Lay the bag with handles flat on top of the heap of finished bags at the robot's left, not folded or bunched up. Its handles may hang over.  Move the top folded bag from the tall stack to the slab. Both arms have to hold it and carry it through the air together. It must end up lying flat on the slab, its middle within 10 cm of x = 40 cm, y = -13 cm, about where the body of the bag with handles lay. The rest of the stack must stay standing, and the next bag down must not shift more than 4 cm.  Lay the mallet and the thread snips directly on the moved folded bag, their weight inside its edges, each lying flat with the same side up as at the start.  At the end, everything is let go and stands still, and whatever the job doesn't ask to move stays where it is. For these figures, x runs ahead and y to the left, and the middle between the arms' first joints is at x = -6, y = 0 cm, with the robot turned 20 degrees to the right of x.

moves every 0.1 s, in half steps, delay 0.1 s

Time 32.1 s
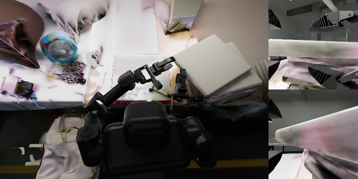C570 R574688352514500599500600500065e600716224 L565687367590500544500600499065e441708293

R534500500 L525502516e508472528
R520500499 L517500509
R516500499 L514500505
R516500499 L513500507
R516500499 L513500507e499478518
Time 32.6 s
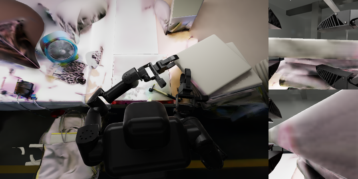C570 R580689352514500599500600500065e607711223 L571688371590500544500600499065e445704297

R514500499 L511500507e495476520
R514500499 L511500507
R514500499 L509502507
R514500501 L510498505
R510500499 L506500504e497482512
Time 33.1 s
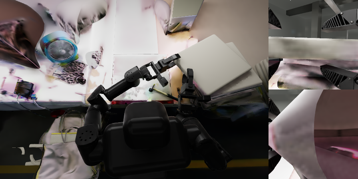C570 R583689352514500599500600500065e610708222 L573688373590500544500600499065e446701300

R504500500 L504498500e493484511
hold
hold
hold
hold
R500500500500500500460 L500498500500500500460
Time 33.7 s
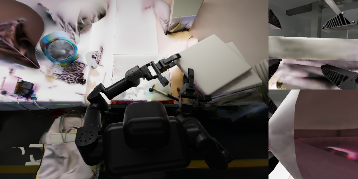C570 R584689352514500599500600500065e611707222 L574688373590500544500600499065e446699302

R500500500500500500460 L500498498500500500460
R502500500500500500460 L500500498500500500460
R500500500500500500460 L500500498500500500462
R500502500500500500469 L502496498502500500469
R500502500500500500469 L502496498502500500469
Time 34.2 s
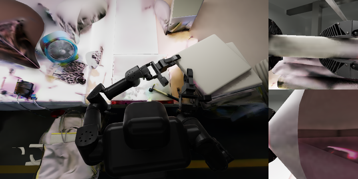C570 R584689352514500599500600500032e611707222 L574688373590501544500600499031e445699302

R502500500500500500469 L502496498500502500470
hold
R500500500
hold
hold
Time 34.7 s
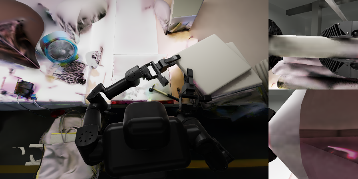C570 R584688352514500599500600500031e611708223 L574688373590501544500600499031e445698302

R476466504 L476464502500498500490
R455432509500496500490 L450428507500496500490
R439444516502488502490 L433438511504490498490
R437476518502486502490 L429472513504486498490
R441500516500486502490 L435496511500486498490
R441500518500486502490 L433496511500486498490e451502481
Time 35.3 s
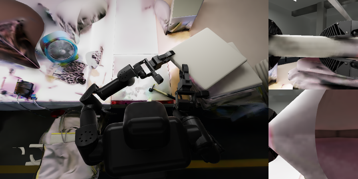C570 R573680355508500600500600499031e606715232 L561680375587501550499600500031e435698300

R437500518500484500490 L429498513500484498490e448502480
R443500518500486500490 L437496510500486500490
R443500518500486500490 L437496510500486500490
R437500520500484500490 L429496513502484498490
R445502518500486500490 L439498510502486498490
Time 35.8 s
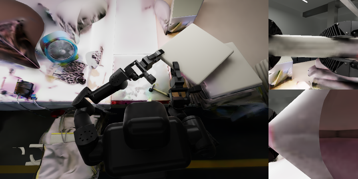C570 R558680359495500600500600500031e603719240 L544680378580501560499600499031e424699295

R445500518500484502490 L439498510500486500490
R439500522500484502490 L431496513500484500490
R445498518500486500490e478514526 L439496510502486498490
R445500520500486500490 L441498510502486498490
R439500522500484500490 L433498513502484500490
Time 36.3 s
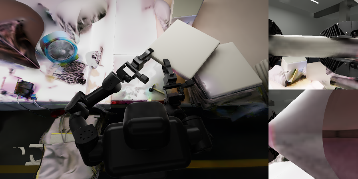C570 R545680364483500599500600500031e599722248 L528680381572501570500600499031e416700289

R447498518500486500490 L443496510502486500490
R447500518500486500490 L443498510500486500490
R439504522500482500490 L433500511500484500490
R447502520500486500490 L443500510502486500490
R449510514502486500490e481506517 L446508504502486500490e484512469
